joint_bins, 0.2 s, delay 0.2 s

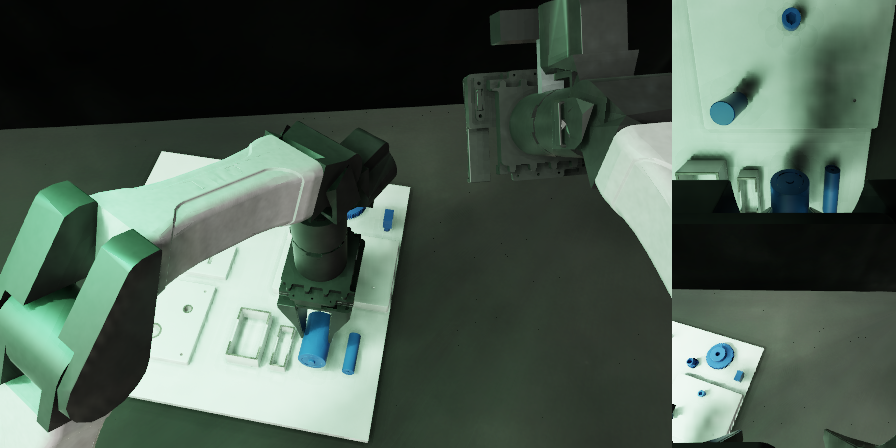R joints 0 72 71 -43 -1 1, 330 -249 215, 72 1 -69, 0 -100 -2, 70. L joints -46 121 98 -64 -2 -28, 252 -33 53, 7 -2 -100, -31 -95 0, 27. Camera -121 -8 717, 62 -8 -78, -13 -99 0

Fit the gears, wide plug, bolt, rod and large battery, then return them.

128 128 128 128 128 128 239 128 128 128 128 128 128 0
